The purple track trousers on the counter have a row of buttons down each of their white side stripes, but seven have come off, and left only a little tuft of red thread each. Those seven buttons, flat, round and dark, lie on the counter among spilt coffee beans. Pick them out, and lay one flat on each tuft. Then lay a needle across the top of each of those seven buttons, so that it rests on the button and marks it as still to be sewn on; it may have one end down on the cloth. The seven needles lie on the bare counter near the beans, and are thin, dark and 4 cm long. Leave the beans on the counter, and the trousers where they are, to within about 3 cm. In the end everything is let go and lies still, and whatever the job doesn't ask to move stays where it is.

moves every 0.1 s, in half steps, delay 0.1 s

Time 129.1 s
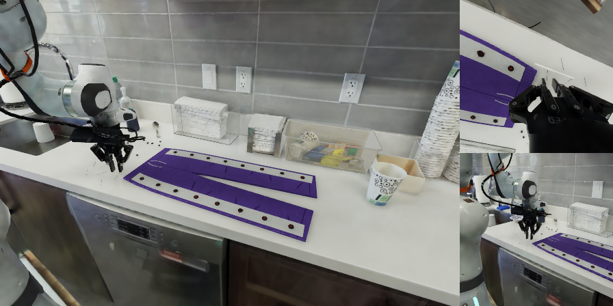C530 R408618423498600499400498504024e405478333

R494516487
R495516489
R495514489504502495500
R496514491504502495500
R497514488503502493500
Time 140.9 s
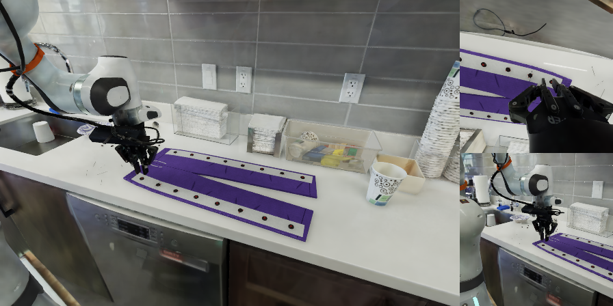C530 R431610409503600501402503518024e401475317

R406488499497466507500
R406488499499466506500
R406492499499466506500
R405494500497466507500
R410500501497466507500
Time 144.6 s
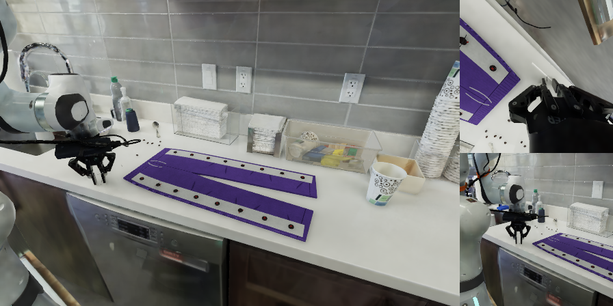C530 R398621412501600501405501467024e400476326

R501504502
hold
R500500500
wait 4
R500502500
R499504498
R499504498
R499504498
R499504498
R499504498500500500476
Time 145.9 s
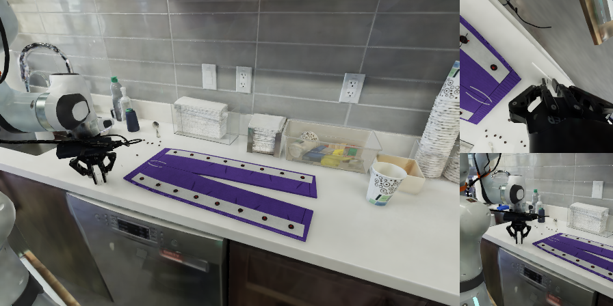C530 R398621412501600501406501467024e400476326

R499504498500500500476
R499504498500500500479
R499504498500500500489
R500498496
R498498497
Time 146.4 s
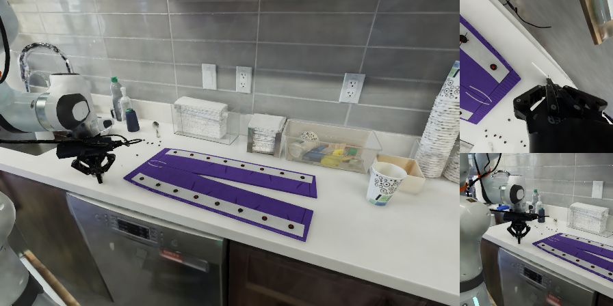C530 R398621412500600501406501467001e400476326

R498498497
R498498497
R498498497
R498498497
R498498497
R498482497
R498466497
R506446494500508500499
R512426492500516500499
R527420490499522498499
R539420487501528497499
R556432480501532497499
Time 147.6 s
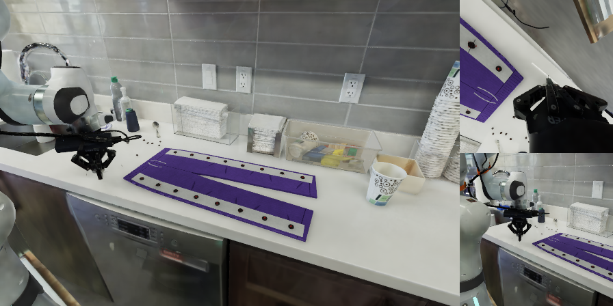C530 R401615412499600501404500473001e399475321

R567446475501534497499
R579460471499536498499
R584470467499536498499
R584476465500536500499
R584478465500536500499
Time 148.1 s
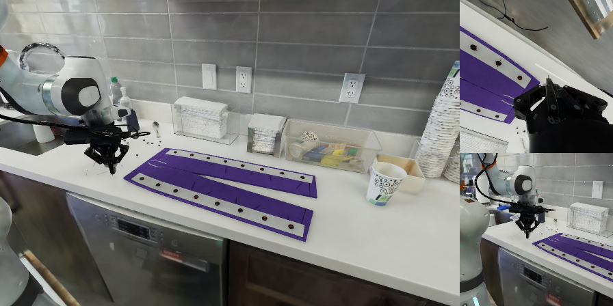C530 R415611410500600501400500491001e399475316

R583478466499536498499
R581478467499536498499
R581478467499536498499
R584478467499536498499
R585480466499536498499
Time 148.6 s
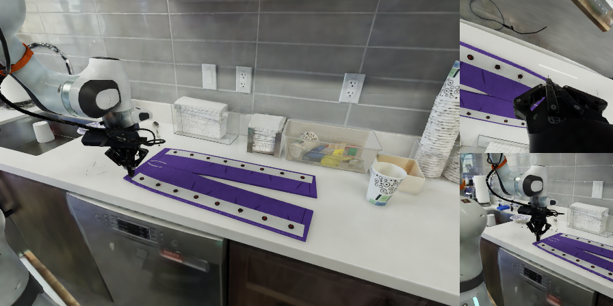C530 R432611406499600501401499510001e401475315

R584480467498536497499
R585480469498536497499
R585482474498534497499
R585482476498534497499
R585484481496534498499
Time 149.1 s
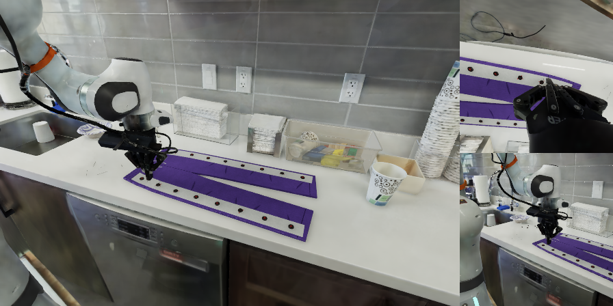C530 R447610400499600502404498529001e403475315

R561486487496526498499
R554488491496526498499
R548488493494526499499
R541488493496522498499
R537494495496522498499
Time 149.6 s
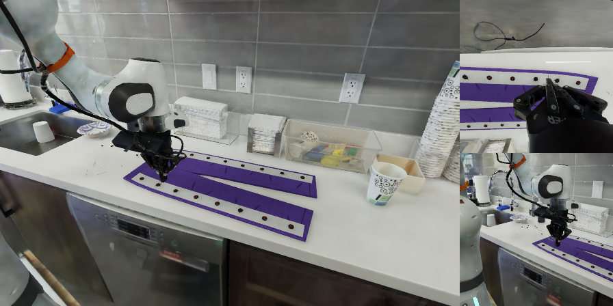C530 R457610398499600502409498542001e406475317

R532500494494522499499
R528502496496522498499
R525502498496518498499
R523502502498518497499
R521502503498518497499
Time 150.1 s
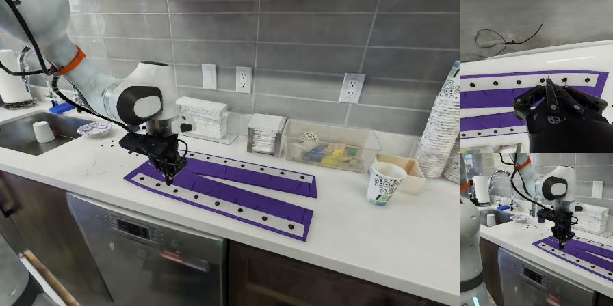C530 R461612396498600500414498551001e408475319

R521502503500518496499
R518502505500514496499
R516502506500512496499
R513498506500508496499
R512494507500506496499
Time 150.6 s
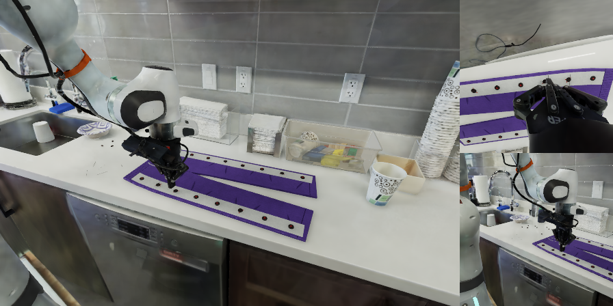C530 R462615396498600500417498556001e410476320

R512490507500506496499
R512488507500506496499
R512488507500506496499
R512488507500506496499
R510490505500504496499
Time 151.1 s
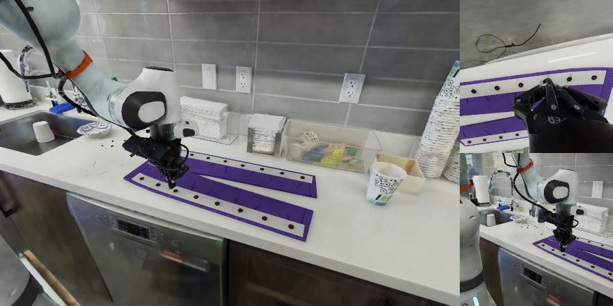C530 R463615396499600500418499557001e410476321

R507492503
R502496499
R499498498
R496498498
R496498498
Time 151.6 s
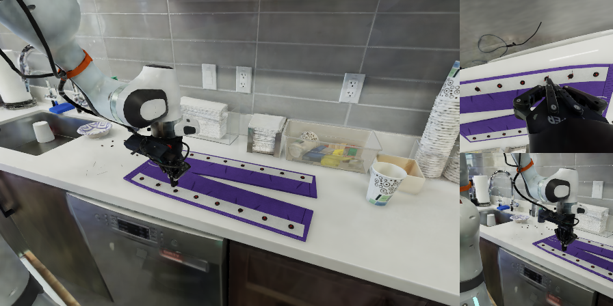C530 R464614397500600500418500558001e410476321

R496498498
R496498498
R496498498
R496498498
R496498498
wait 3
R498504497
R498510497
R496514498
R497518499
R499522503
R502524503
R503526505
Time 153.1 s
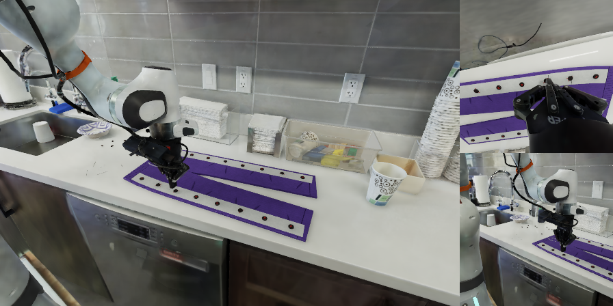C530 R463615396499600499418500558001e410476321

R504524507
R505520508
R505516508
R507514510
R507514510
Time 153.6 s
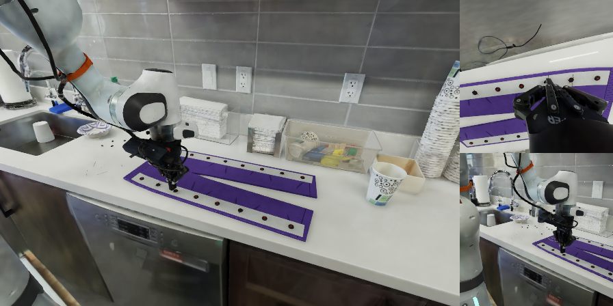C530 R463616395499600498418500558001e411476322

R507514510
R504514507
R503510505
R502506503
hold
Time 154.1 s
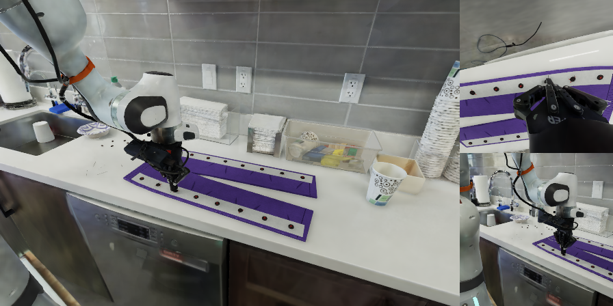C530 R463618396500600500418500558001e412476323

hold
R501496502
R500496500
R500496500
R500496500
R500496500
R500496500
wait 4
R499498498500500500514
R499498498500500500508
R499498498500500500507
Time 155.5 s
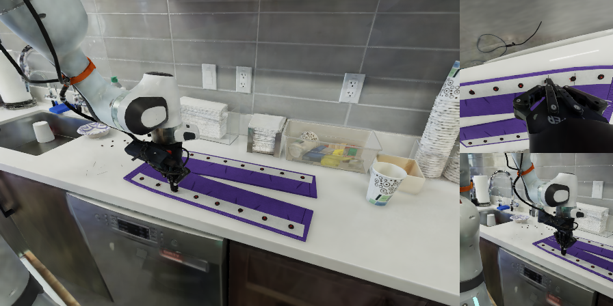C530 R464618397500600500418500558012e412476323

hold
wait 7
R498488497
R499476498
R494462502500492500515
R488452508500482500515
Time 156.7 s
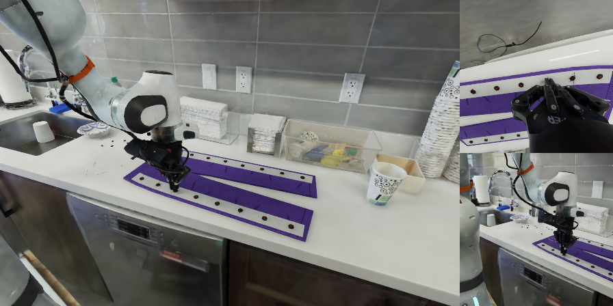C530 R464616397500600500418500558011e411476322

R476454518500472500513
R465458527501464502500
R451468539499460503500
R444478546499460503500
R435486554499460503500
